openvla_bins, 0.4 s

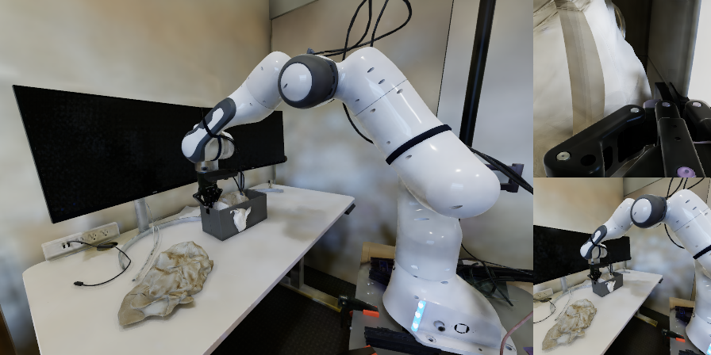R -235 136 849, 0 98 22, -63 17 -75, 6. Camera 430, -3 -97 -22

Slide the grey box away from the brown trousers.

128 128 128 128 130 129 1
